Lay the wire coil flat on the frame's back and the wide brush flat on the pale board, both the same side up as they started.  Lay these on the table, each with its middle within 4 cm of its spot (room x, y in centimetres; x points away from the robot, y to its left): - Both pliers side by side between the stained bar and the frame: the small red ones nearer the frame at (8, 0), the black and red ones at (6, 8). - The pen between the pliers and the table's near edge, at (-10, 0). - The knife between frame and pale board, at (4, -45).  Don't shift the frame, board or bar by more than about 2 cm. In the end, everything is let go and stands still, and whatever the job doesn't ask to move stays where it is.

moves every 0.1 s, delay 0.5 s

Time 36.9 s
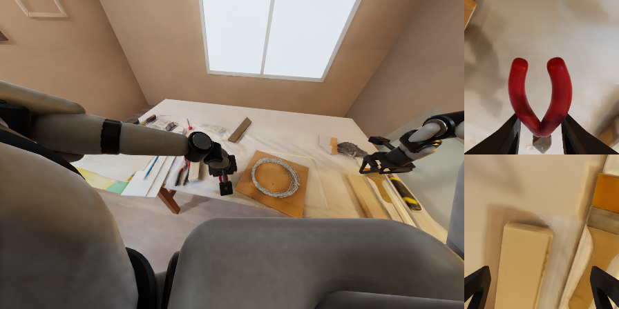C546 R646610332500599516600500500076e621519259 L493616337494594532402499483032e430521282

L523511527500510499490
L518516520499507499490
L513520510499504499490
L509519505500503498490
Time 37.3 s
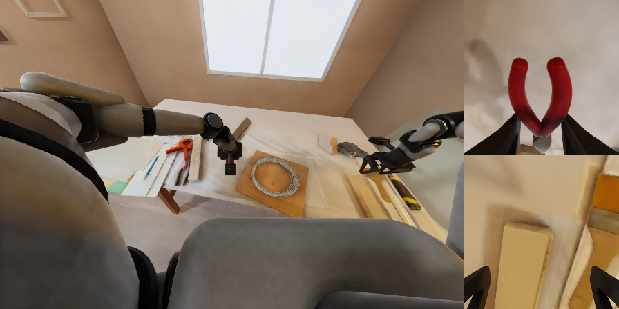C546 R646610332500599516600500500076e621519259 L502616358499595532400499499032e439527294

L506516501
L505512500
L504508500
L504507499
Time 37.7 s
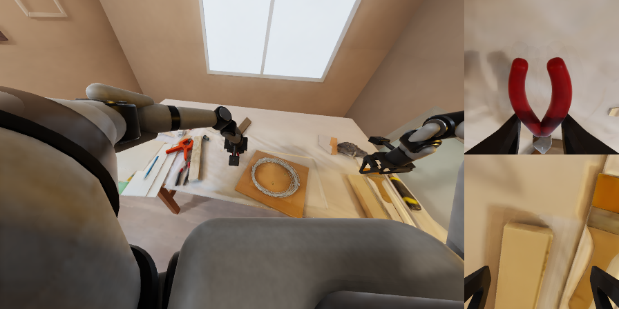C546 R646610332500599516600500500076e621519259 L508619369502595532401499510032e448532301

L503505499500500499514
L503503500500500499514
L503503500500500499512
L503503500
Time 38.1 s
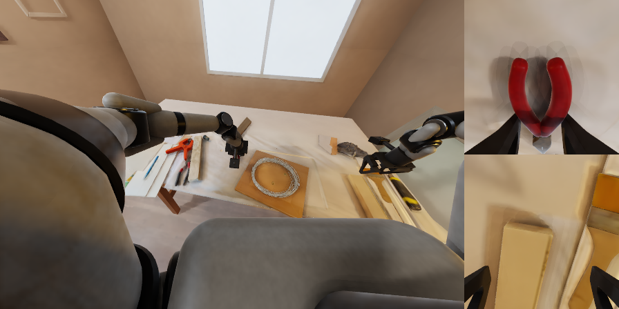C546 R646610332500599516600500500076e621519259 L510625370504595532401500512032e450536303

L503502499
L502502499
L502502500
L502502500
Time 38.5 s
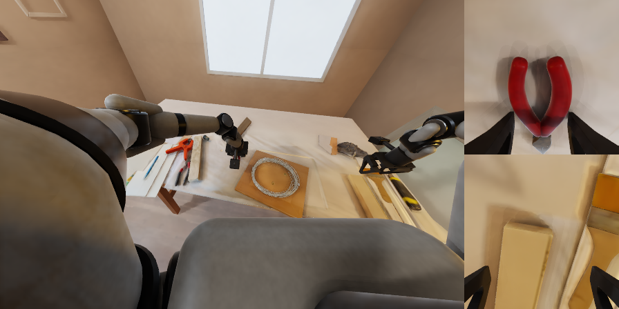C546 R646610332500599516600500500076e621519259 L510626370504595532401500512042e451537303

L502502499
L501502499
L501501499
L501502499
L502501500
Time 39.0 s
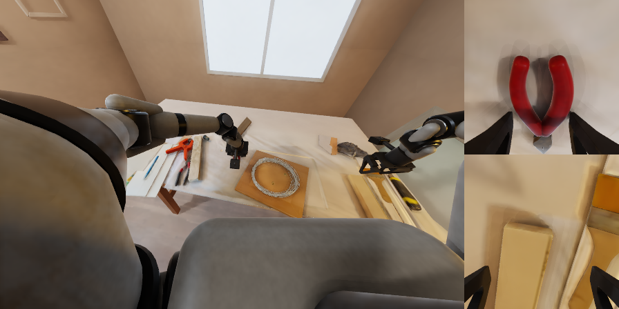C546 R646610332500599516600500500076e621519259 L510626370504595532401500512044e451537303

L502501500
L501502499
L501492499
L501482499
L498469499
L493458502
L483464499501499502484
L477474493500499502484
L463488484499498502493
L452496479498497503500
L440501473498496502500
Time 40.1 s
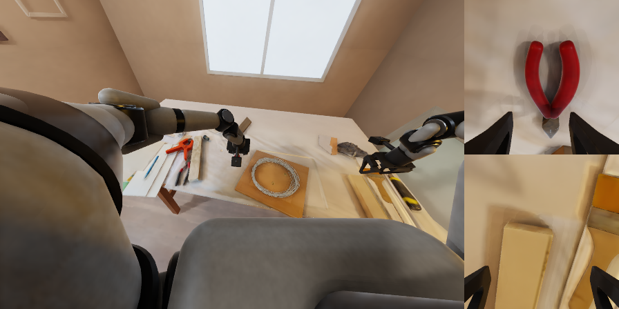C546 R646610332500599516600500500076e621519259 L512619369506595531401502513044e449533302

L437499471498496501500
L433497471499496501500
L433497472499496501500
L434498469498496501500
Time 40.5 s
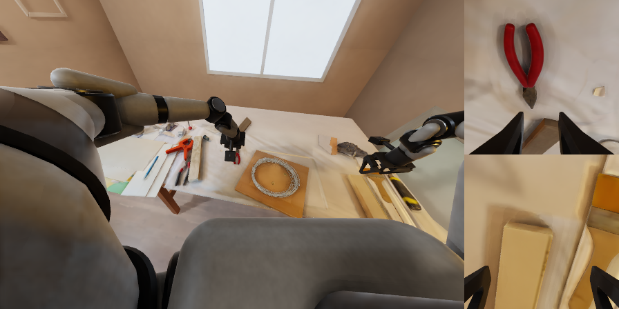C546 R646610332500599516600500500076e621519259 L503610366505595532401501512027e442525296

L434498468498497501500
L438498470498497501500
L442498472498496502500
L456498477499497501500
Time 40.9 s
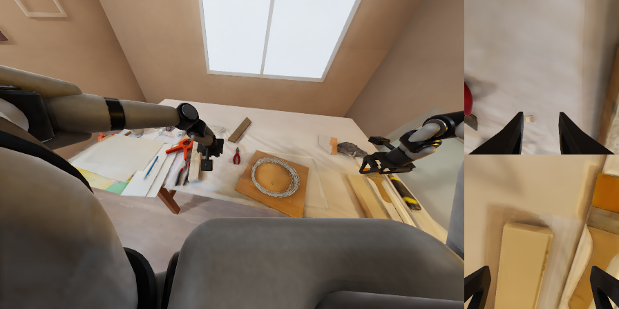C546 R646610332500599516600500500076e621519259 L480611354504596529400502507027e430519283

L467498481e492496477
L478497486
L484500489498499500500
L492499493
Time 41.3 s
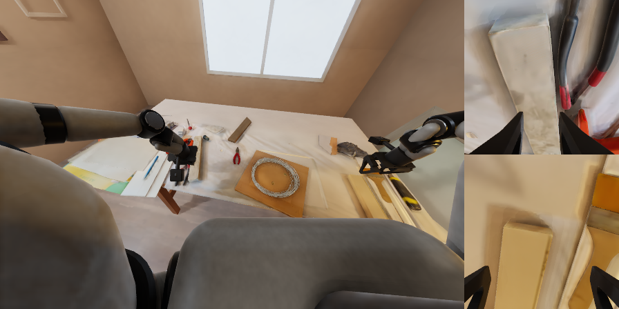C546 R646610332500599516600500500076e621519259 L455612342502596527400501502027e423514268

L497498496
L498498497
L498498498
L497498498
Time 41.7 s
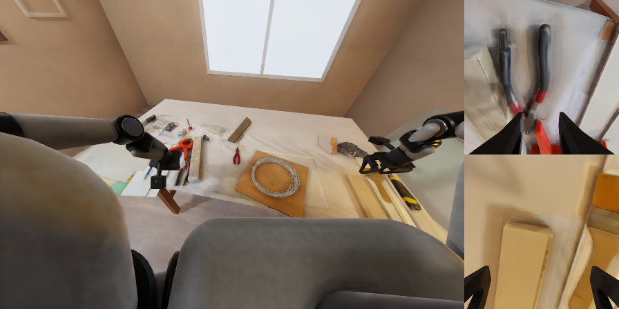C546 R646610332500599516600500500076e621519259 L443612336501596527400501500027e420513260

L498498498
L499498499
hold
hold
hold
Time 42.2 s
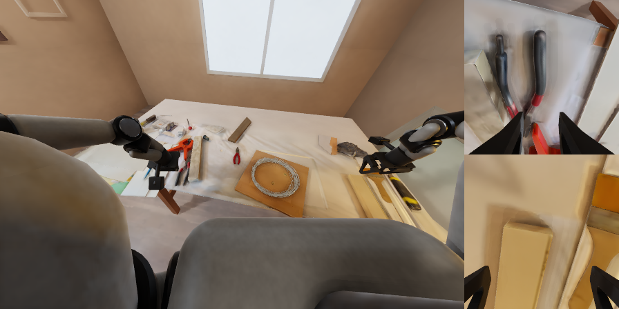C546 R646610332500599516600500500076e621519259 L442612335501597526400501500027e420512259

hold
L500506506
L501513510
L504522514500501500500
L508527514
L507524510
L506520504
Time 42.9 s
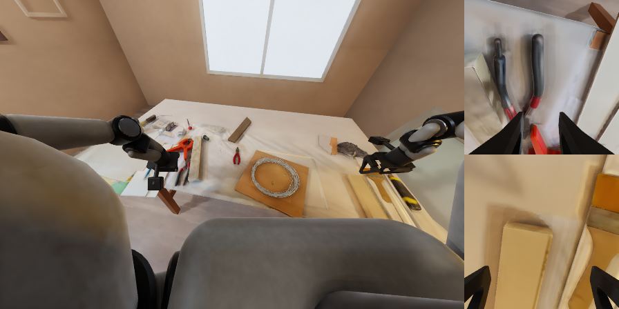C546 R646610332500599516600500500076e621519259 L442612335501597526400501500027e420513260

L503514503
L502511502
L503507502
L503506501
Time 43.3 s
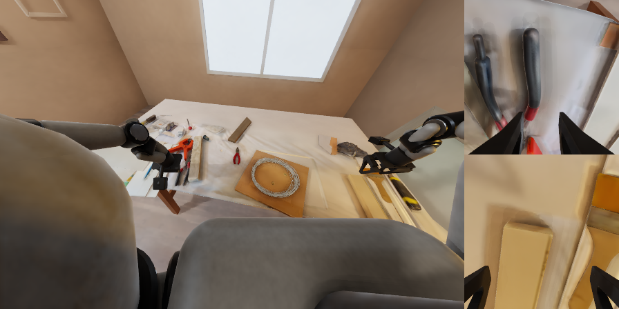C546 R646610332500599516600500500076e621519259 L442620339500597525400500500027e420517265

L503504501
L502503501
L502502501
L502502501
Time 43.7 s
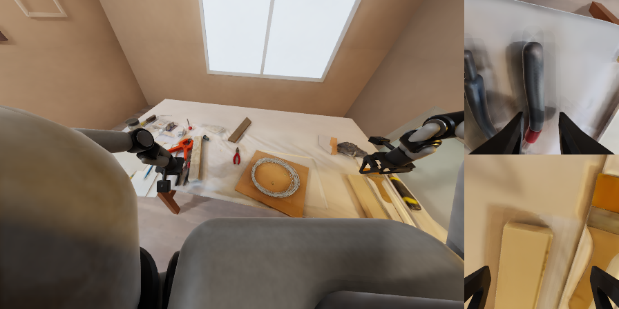C546 R646610332500599516600500500076e621519259 L442625339500597525400500501027e421520268

L502502501
L502502501
L502502501
L502501501
L502501501500501500473
L502502501500501500473
L503502500500501500486
L502501499500500500490
L502501499500500500490
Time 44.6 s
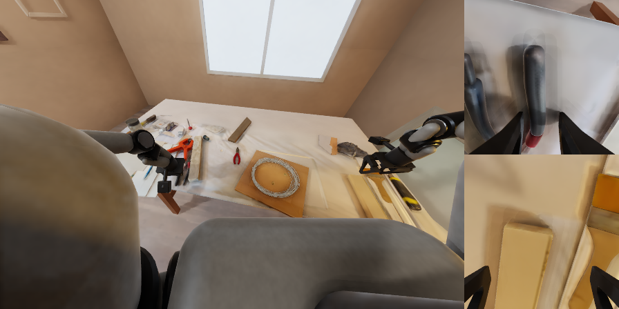C546 R646610332500599516600500500076e621519259 L442626340500597525400500501028e421520268

L500501500500500500490
L500490500
L501479500
L499467500
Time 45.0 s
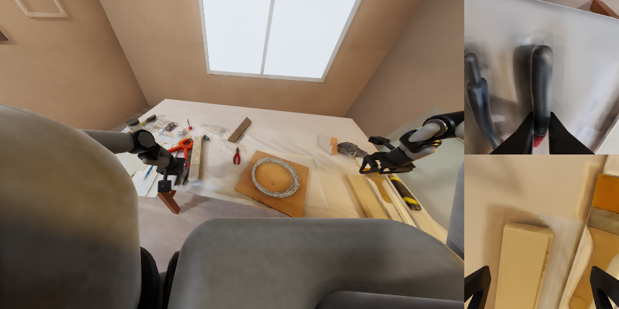C546 R646610332500599516600500500076e621519259 L442626340500597526400500501011e421520268

L495459502
L495465503
L497474504
L497486501
L497492500
L497493501
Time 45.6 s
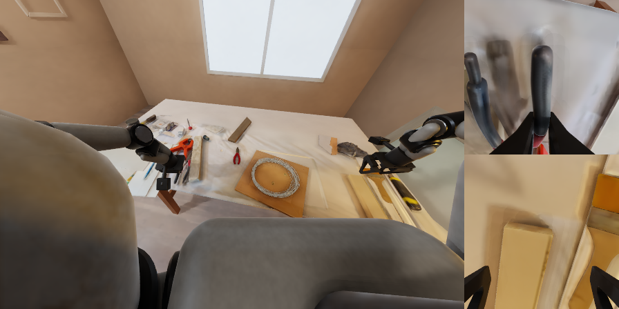C546 R646610332500599516600500500076e621519259 L444619339502597525400501502011e421518267

L497493501
L497494501
L497494501
L498495501
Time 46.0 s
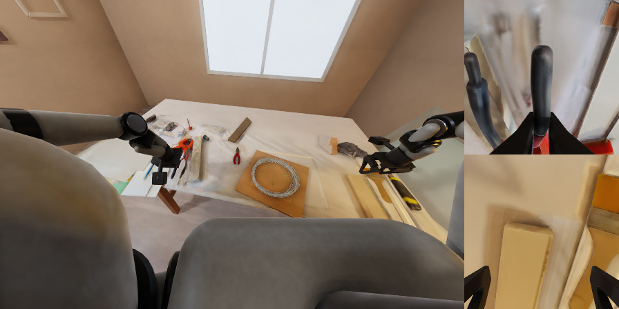C546 R646610332500599516600500500076e621519259 L443613340501597525400501502011e421514264

L499497501
L500498500
hold
hold
hold
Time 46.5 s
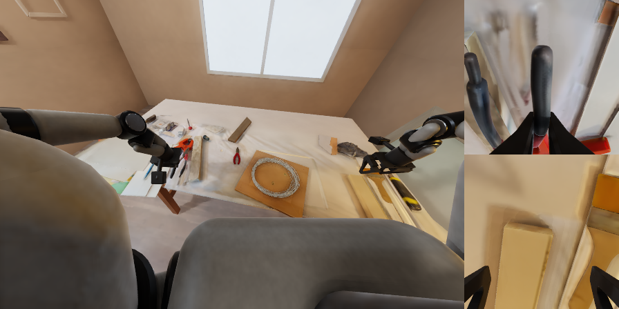C546 R646610332500599516600500500076e621519259 L443612340501597526400500502011e421514264

hold
L509500505
L517499509500501500490
L535499519500503500490
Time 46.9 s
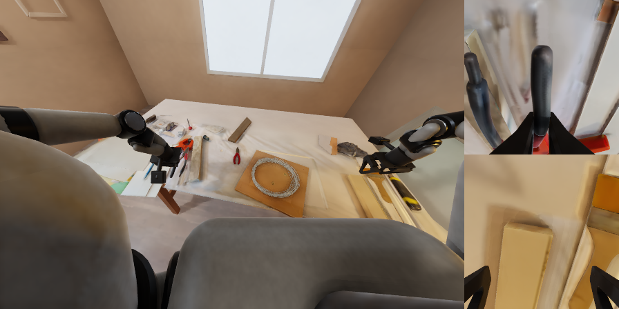C546 R646610332500599516600500500076e621519259 L443611340501597526400500501011e421514264

L546500525500504500490
L559500530500506499490
L562502531500506499490
L561503529499505499490
L559503526499505499490
L546508521499504500490
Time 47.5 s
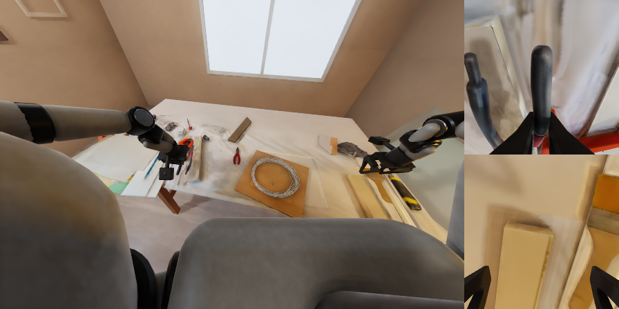C546 R646610332500599516600500500076e621519259 L448611343500597525400499502011e422515267

L538513516499504499490
L524524508
L514530504
L507529501
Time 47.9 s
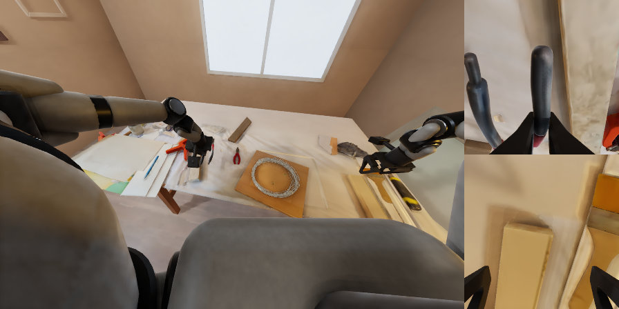C546 R646610332500599516600500500076e621519259 L473610358502597526400500509011e430520284

L504524501
L504517500e500514502
L503514500e499512502
L502511500
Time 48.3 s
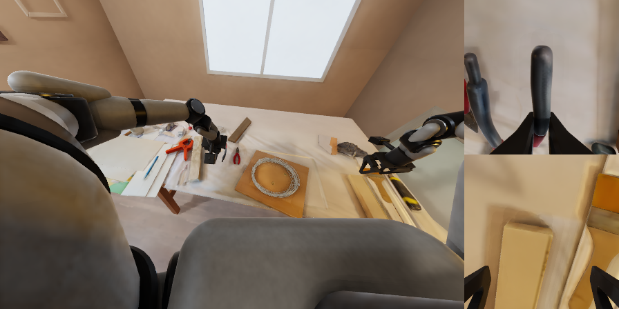C546 R646610332500599516600500500076e621519259 L486616364503597525401500513011e437527293

L502508500
L503504501501500500516
L503503501501500500516
L503503500500500499513
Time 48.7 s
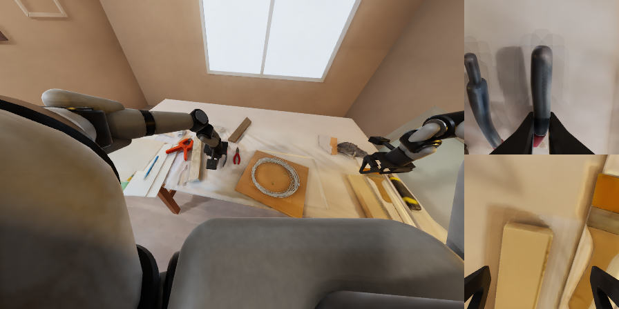C546 R646610332500599516600500500076e621519259 L486624364503597524401500512011e438532295

L503503500
L503503500
L503503500
L501502500
